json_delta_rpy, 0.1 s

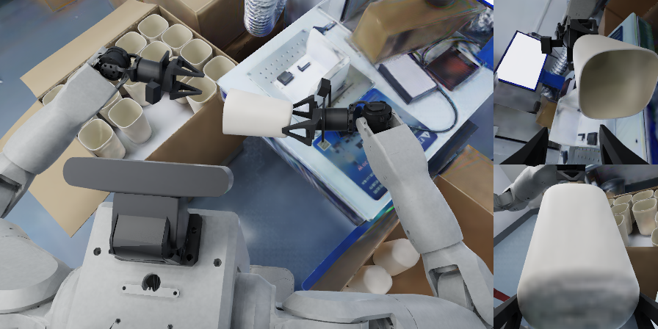R 479 -158 168, 1 98 -18, 89 -9 -44, 88. L 527 73 234, -8 -98 -17, -46 19 -87, 43. Camera 34 -129 950, 37 8 -93, 10 -99 -4

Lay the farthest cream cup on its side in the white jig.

{"right": {"position": {"x": -0.2, "y": 0.3, "z": -0.4}, "grip": 0.52}, "left": {"position": {"x": -0.2, "y": -2.7, "z": 1.4}, "rotation": {"roll": -0.7, "pitch": 0.0, "yaw": -0.1}, "grip": 0.49}}
